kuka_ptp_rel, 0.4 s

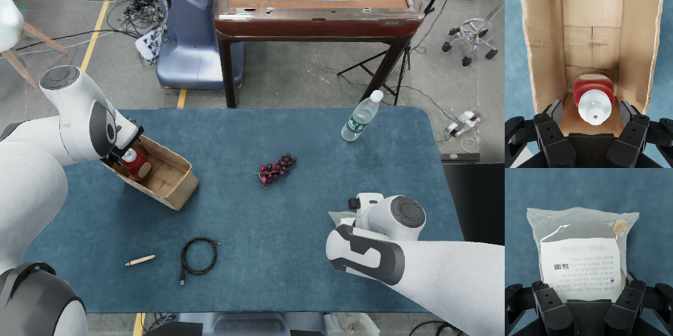R joints -10 14 0 -154 1 168 -59, 400 -320 26, 0 0 -100, 5 -100 0, 67. L joints -19 19 31 -118 -10 136 89, 580 371 167, 2 5 -100, -90 43 0, 68. Camera 252 -17 883, 39 2 -92, 6 -100 0

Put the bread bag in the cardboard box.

R: PTP_REL {A1 1.89, A2 -16.17, A3 3.15, A4 0.48, A5 0.19, A6 -16.52, A7 7.02}
L: PTP_REL {A1 1.88, A2 -4.07, A3 1.45, A4 7.96, A5 3.20, A6 -11.22, A7 0.85}
